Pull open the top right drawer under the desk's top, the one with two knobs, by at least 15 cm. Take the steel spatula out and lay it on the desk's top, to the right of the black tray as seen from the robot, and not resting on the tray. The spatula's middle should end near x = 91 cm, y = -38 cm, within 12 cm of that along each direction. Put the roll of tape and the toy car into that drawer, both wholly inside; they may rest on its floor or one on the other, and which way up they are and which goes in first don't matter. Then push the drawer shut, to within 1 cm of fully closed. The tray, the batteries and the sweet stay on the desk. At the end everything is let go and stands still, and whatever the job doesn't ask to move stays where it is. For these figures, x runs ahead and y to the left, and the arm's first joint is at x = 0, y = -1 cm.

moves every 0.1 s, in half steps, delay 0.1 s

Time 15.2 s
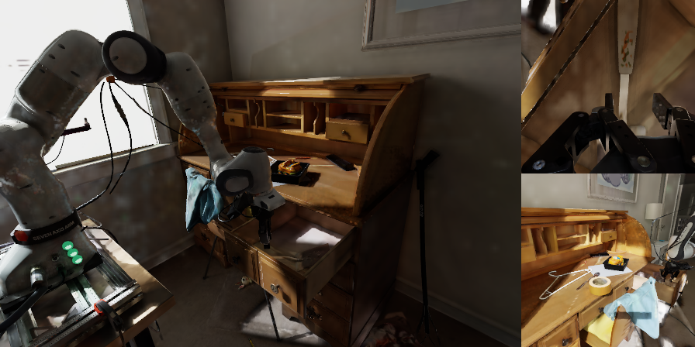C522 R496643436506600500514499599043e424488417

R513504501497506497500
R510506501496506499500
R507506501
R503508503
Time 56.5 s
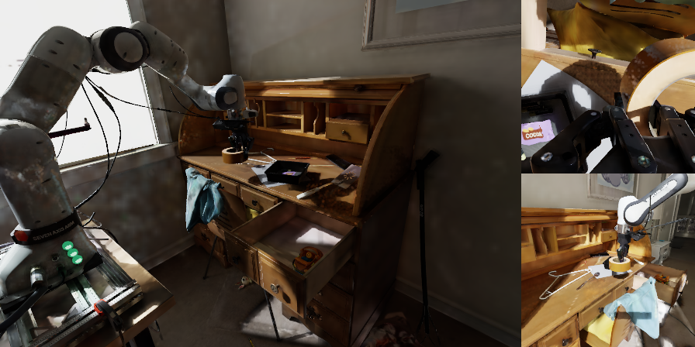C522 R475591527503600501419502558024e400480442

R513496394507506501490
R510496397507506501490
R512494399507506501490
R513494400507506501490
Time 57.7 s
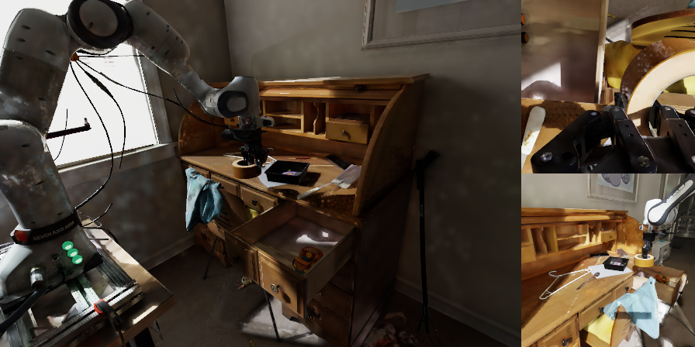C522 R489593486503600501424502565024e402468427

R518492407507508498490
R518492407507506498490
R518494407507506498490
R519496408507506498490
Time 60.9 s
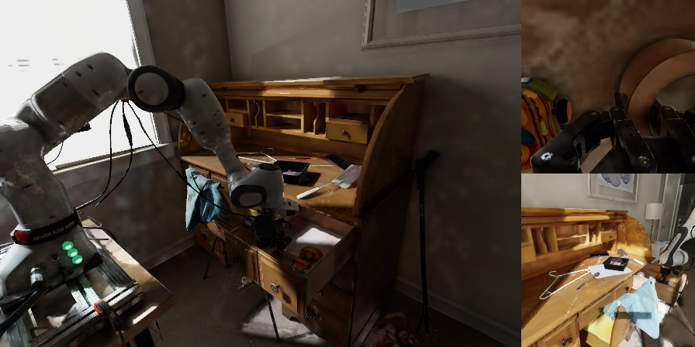C522 R503659441503600502430500571024e431505420

hold
R498504499501502498520
R497504497500500500520
R496454499500500500520
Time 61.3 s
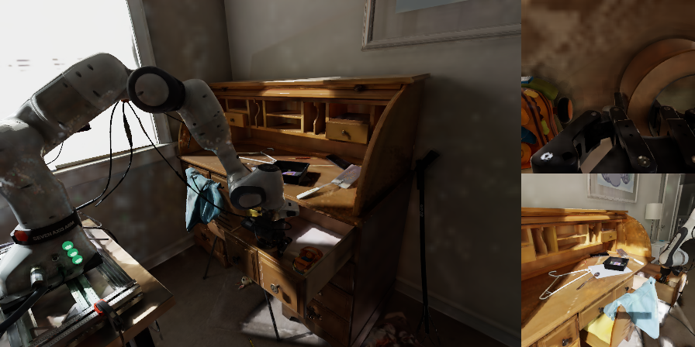C522 R504659441504600503430500571024e431505420

R496404499500500500512
R493358499
R486324495
R474358490498500506500
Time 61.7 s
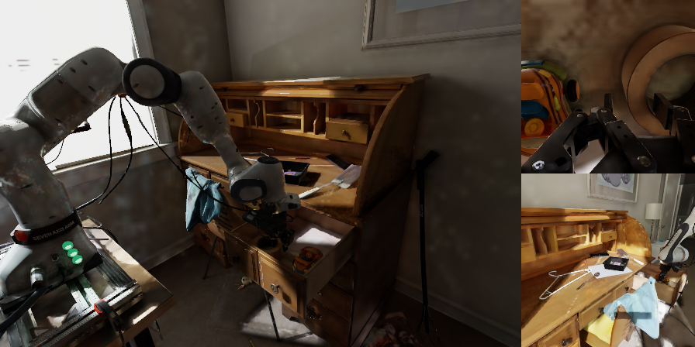C522 R507650442507600505430501572044e429499419

R459362464496500507500
R451370441493500508500
R445378426493500508500
R448380420495498506500
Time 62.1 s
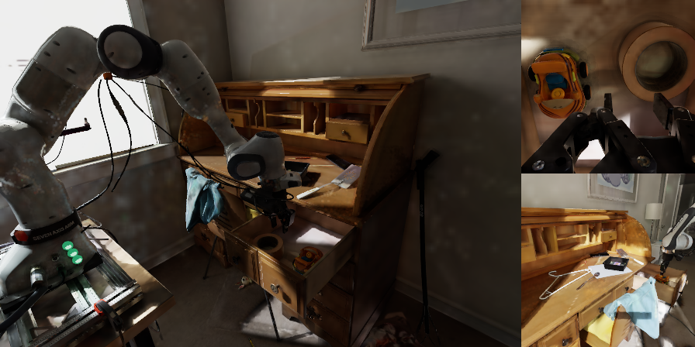C522 R507630440506600506431500572044e422484416

R452412439495498506500
R459444459495498506500
R464474477495498506500
R471492488495498506500
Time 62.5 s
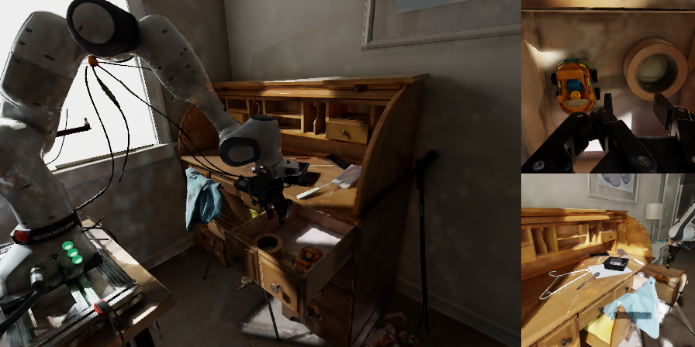C522 R504618433506600506431500572044e416474412

R475498489495498506500
R481496491496498505500
R485494492
R491492495
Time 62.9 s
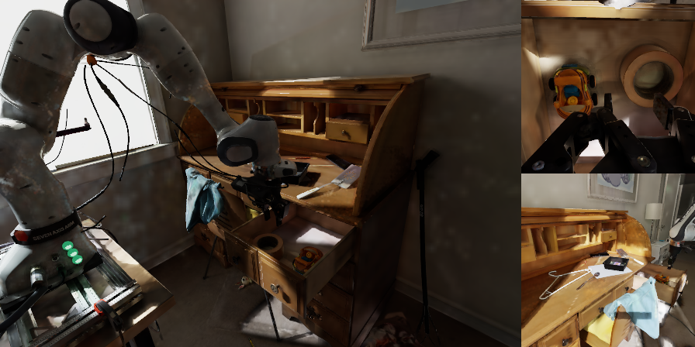C522 R501618432504600505430499571044e415473411

R495492496
R498494496
hold
hold
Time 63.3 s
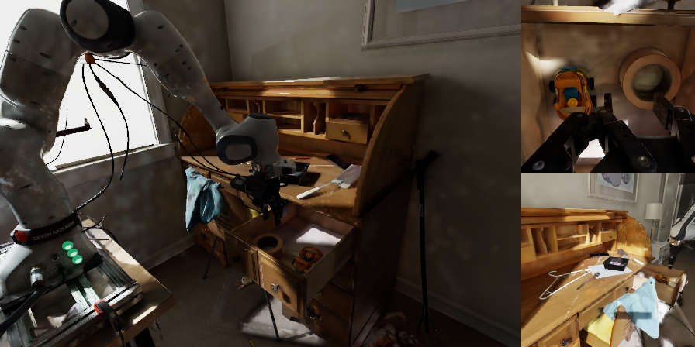C522 R500617431503600504429499571044e414472411

hold
R500502503
R503502503
hold
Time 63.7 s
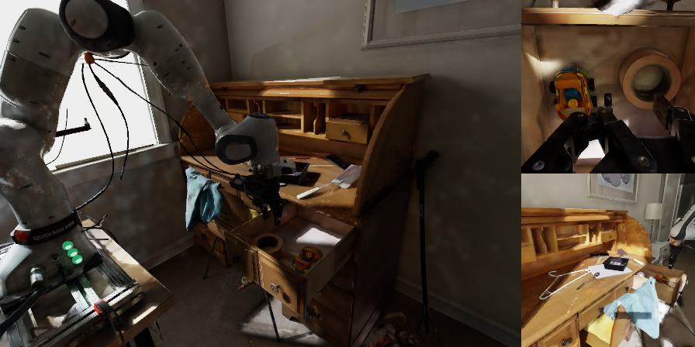C522 R500616431503600504430499571044e414472411

hold
hold
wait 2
R497502470497500497460
R492500442495500493460
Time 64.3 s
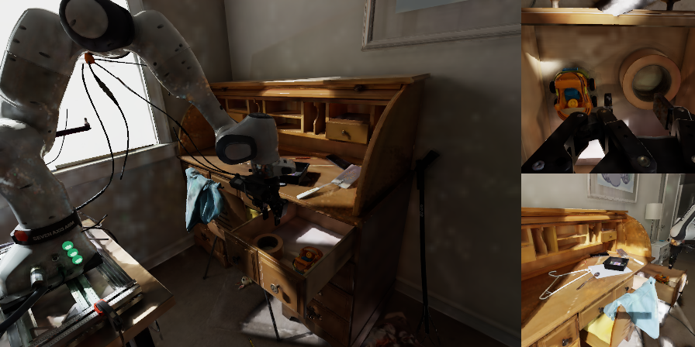C522 R500616431503600504430500571044e414472411

R485500417495500490460
R478496404496500489469
R473492400496498489478
R473488400496496489487
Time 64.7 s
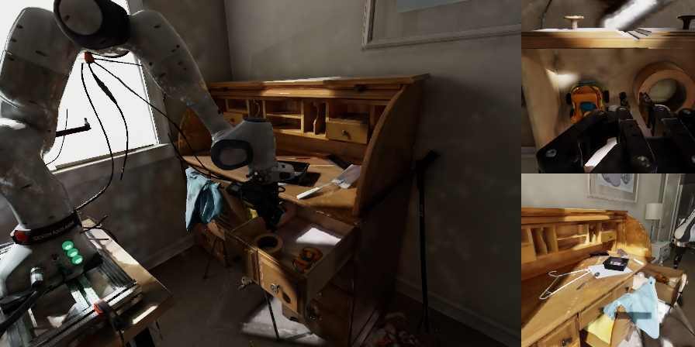C522 R499618420507600500431504573009e414471409

R472484401496494489495
R472484404498494487500
R472484404498494487500
R472488404498494487500
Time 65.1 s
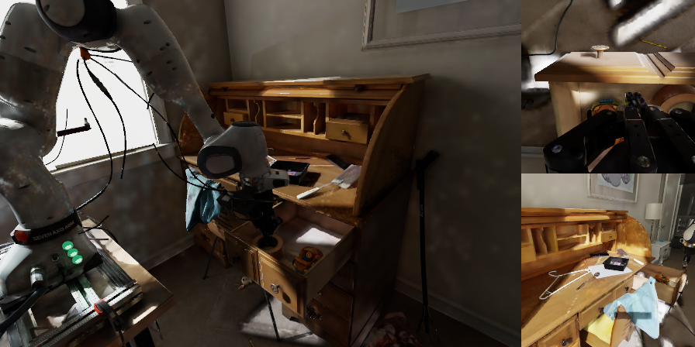C522 R496617405511599498432509572001e412468404

R472492401498494487500
R475492407496496489500
R478510419498496487500
R483528432499494489500
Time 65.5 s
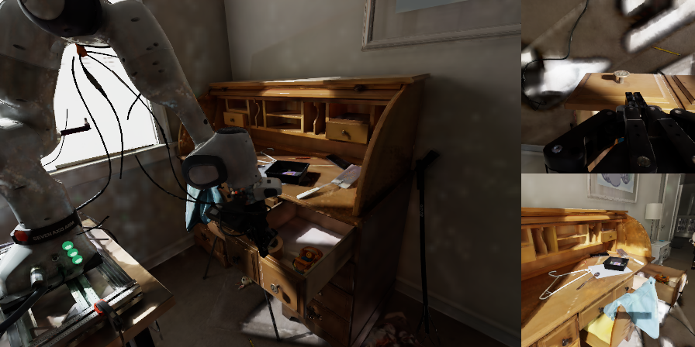C522 R493617390516599495432514572001e411467399

R487554454501494490500
R492578469504494490500
R502598489505494491500
R507610504504496493500
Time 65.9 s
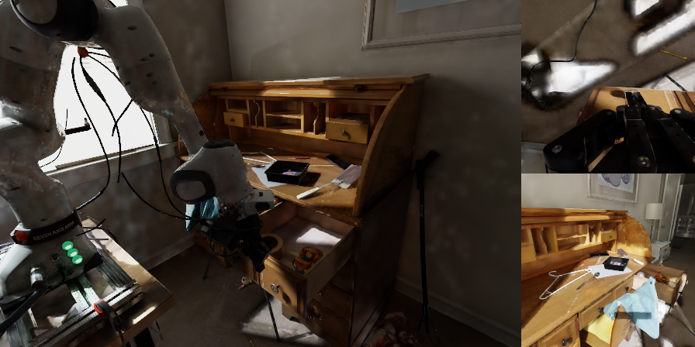C522 R490623383520598496432517571001e415469394

R514612512505496494500
R522612511505496494500
R525612508507496492500
R526610501505496491500
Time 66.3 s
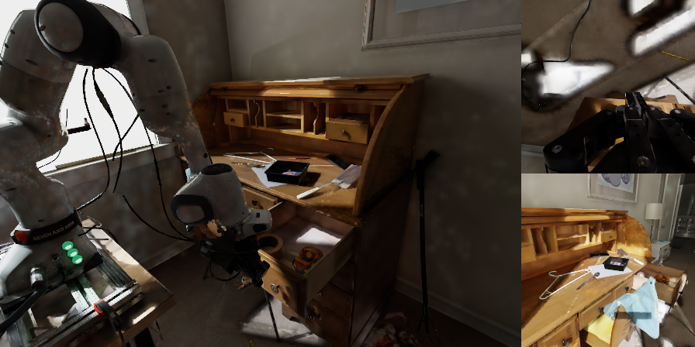C522 R488638384521598497432516571001e423479390

R531594504506496490500
R539576510506496490500
R557540532506496490500
R574506549506496490500
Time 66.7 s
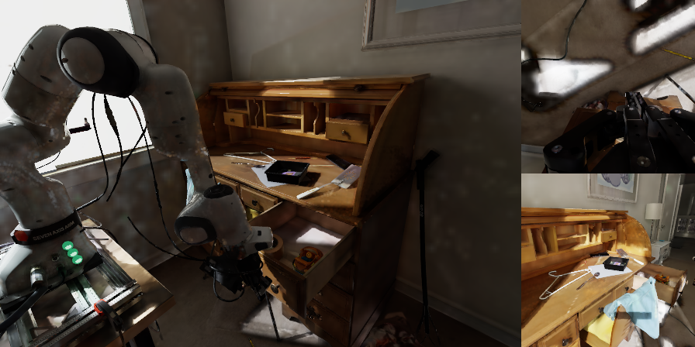C522 R489650385523597499431516571001e430490387

R567492545506498490500
R569490552508498491500
R566498558509500492500
R575500569511500491500
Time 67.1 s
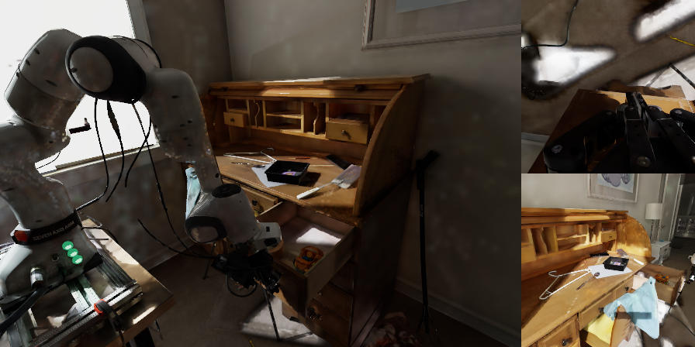C522 R497649391526596502431518570001e431493388

R589502580512500489500
R597504587512498489500
R598504588512498489500
R600506590512500486500
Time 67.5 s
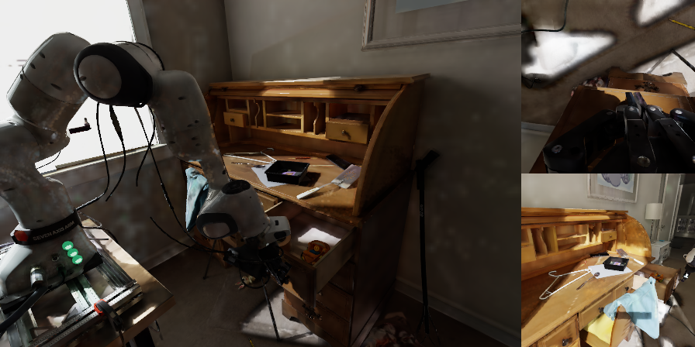C522 R506649399530595506430517570001e432495390

R598508588512500486500
R597510587513500488500
R595510586513500488500
R595512586515500486500
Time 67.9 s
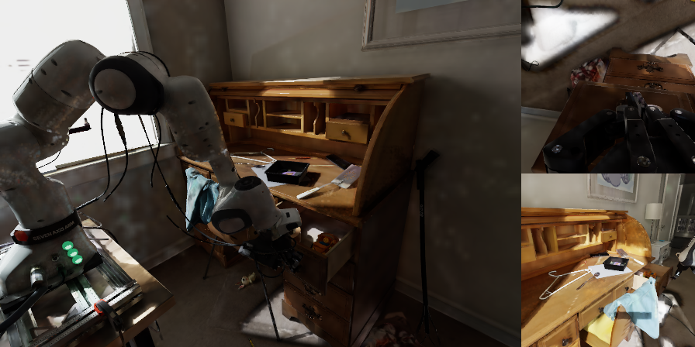C522 R517648410534593510430518569001e434500393

R595512586515500486500
R595512586515500486500
R597512587517498486500
R595512586517498486500
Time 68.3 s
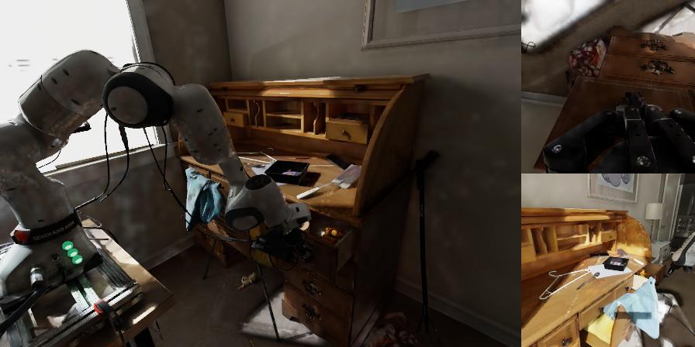C522 R527649420539591515430518570001e436507394

R595512586519498485500
R596514581519500485500
R596514579519500485500
R594514574517500486500
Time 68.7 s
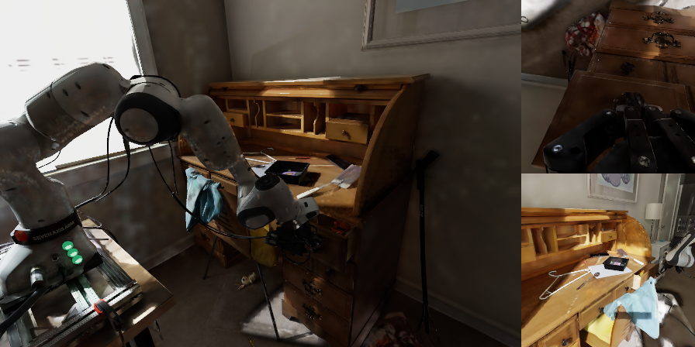C522 R537649431544588521430518569001e438514396

R593514570515502489500
R573514550509502492500
R553514533507504495500
R537512516504504495500
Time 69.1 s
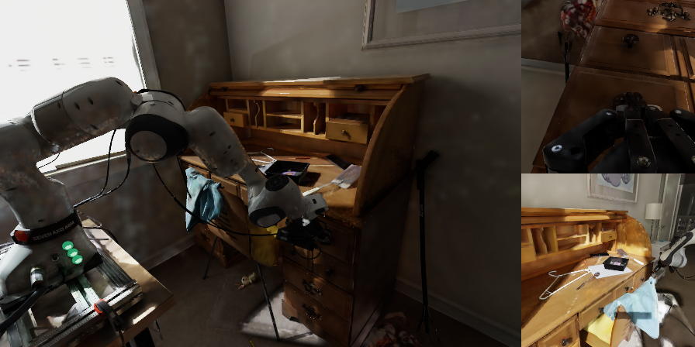C522 R547649441547584527430518569001e439523398

R523512504504504498500
R515512498
R514512496
R514510496
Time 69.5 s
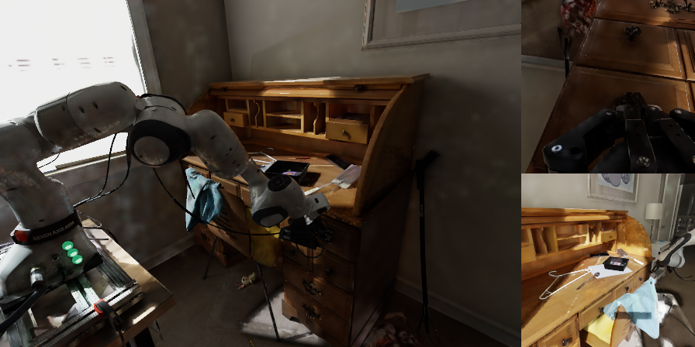C522 R550649443548583527430518569001e439526399

R511508496
R510504498
R507502501
R486484483501502498540
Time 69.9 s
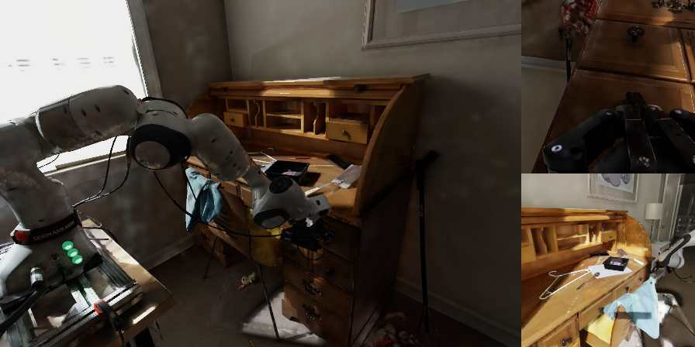C522 R551651442549583527431517570001e439528399

R464468466501500498540
R458464460500500500540
R437444448497498503540
R419424440493496505540
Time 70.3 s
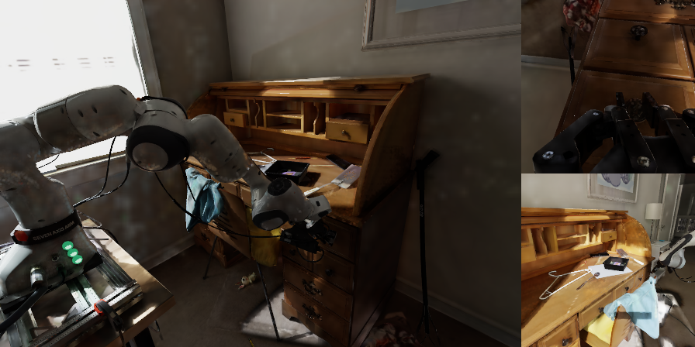C522 R551649440550582528433517572025e439526397

R410386448491496508540
R403358455487496512540
R414380468487496512539
R408372465486500517530
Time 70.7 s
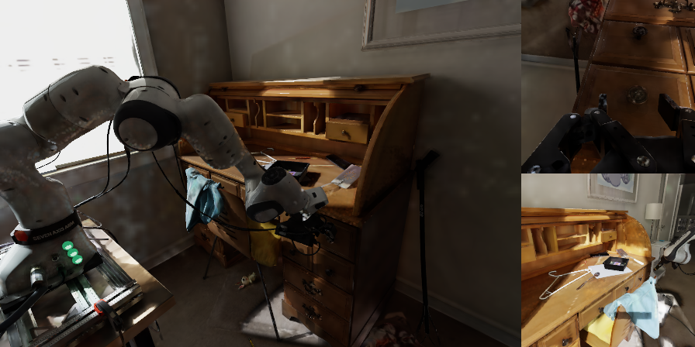C522 R547639436550582527433517572054e438515393

R402368457483502520522
R409394458484504518514
R419418461487504515505
R430452465489504512500
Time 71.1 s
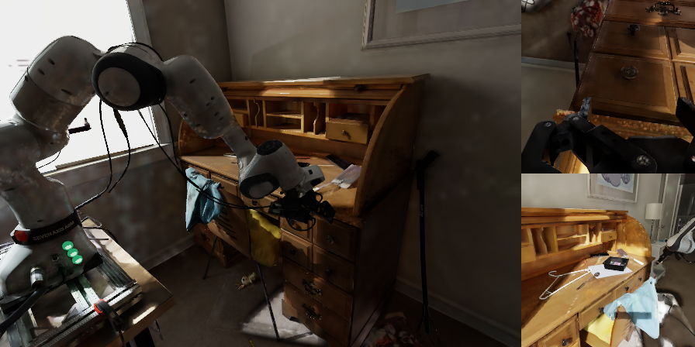C522 R541620434546586524431517570085e432495395

R441480467492502509500
R450496469493502508500
R458498472495502506500
R463496476495502503500
